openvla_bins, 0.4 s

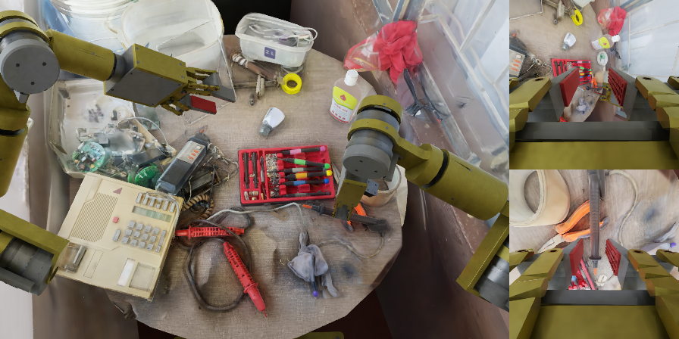R 181 75 980, 0 45 89, -24 87 -44, 34. L -65 -123 837, 69 13 71, 71 -34 -62, 42. Camera 981, 0 -45 -89

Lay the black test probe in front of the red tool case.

126 135 142 128 128 125 102 128 128 128 128 128 128 134
